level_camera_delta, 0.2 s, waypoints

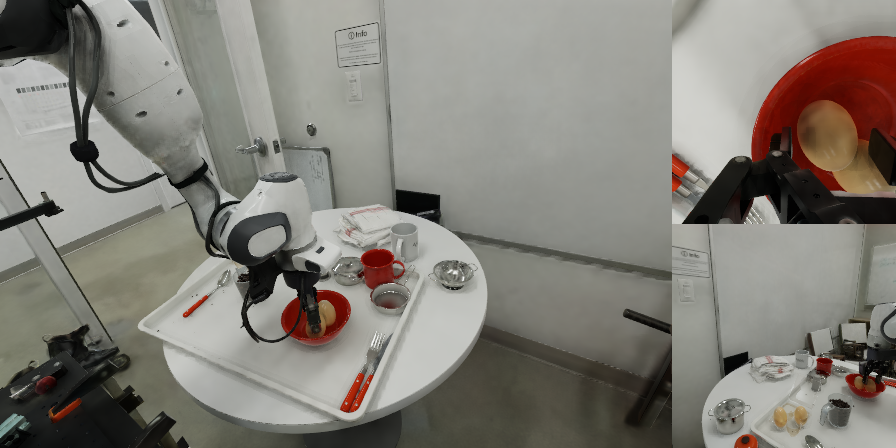R -126 518 557, 0 100 1, -27 -1 96, 56. Camera 585, -7 46 89, 99 14 0

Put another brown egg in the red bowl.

R501504500499500500501
